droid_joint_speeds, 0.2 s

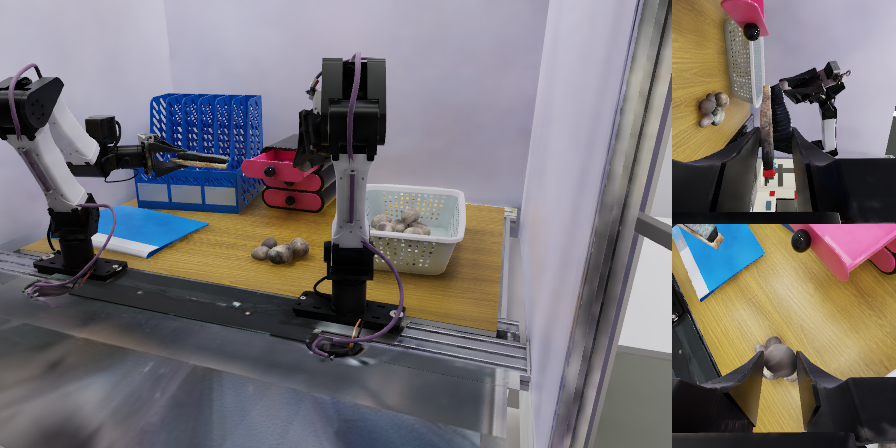R joints 17 68 57 -30 -40 -12, 263 -117 218, 36 79 -50, 80 -54 -27, 32. L joints 13 64 14 48 68 -88, 245 189 205, 57 -82 -2, 1 -1 100, 32. Camera -763 -522 493, 89 28 -36, 31 -95 0

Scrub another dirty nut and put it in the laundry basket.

[-0.64, 0.11, 0.32, -0.96, 0.57, -0.36, 1.00, 0.03, 0.03, 0.01, 0.06, 0.03, -0.02, 1.00]
